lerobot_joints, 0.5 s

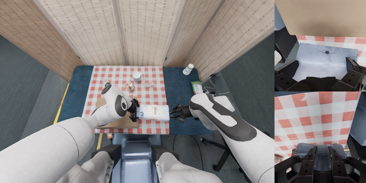R joints -1 -17 -21 -157 32 122 9, 330 -263 184, -4 59 -81, -99 7 9, 20. L joints -26 -5 -1 -149 -52 135 -121, 345 -28 173, -19 -52 -83, 98 -6 -19, 85. Camera 207 -21 873, 40 1 -91, 1 -100 -1
{"right_j1.pos": -0.6, "right_j2.pos": -16.6, "right_j3.pos": -21.1, "right_j4.pos": -157.3, "right_j5.pos": 31.6, "right_j6.pos": 121.7, "right_j7.pos": 8.8, "right_grip.pos": 23, "left_j1.pos": -26.2, "left_j2.pos": -5.2, "left_j3.pos": -0.7, "left_j4.pos": -148.8, "left_j5.pos": -51.7, "left_j6.pos": 135.5, "left_j7.pos": -121.4, "left_grip.pos": 100}

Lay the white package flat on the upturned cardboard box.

{"right_j1.pos": 9.7, "right_j2.pos": -19.0, "right_j3.pos": -12.1, "right_j4.pos": -160.7, "right_j5.pos": 42.0, "right_j6.pos": 125.2, "right_j7.pos": 13.5, "right_grip.pos": 23, "left_j1.pos": -20.0, "left_j2.pos": -16.7, "left_j3.pos": 3.9, "left_j4.pos": -158.2, "left_j5.pos": -46.4, "left_j6.pos": 130.8, "left_j7.pos": -119.8, "left_grip.pos": 100}
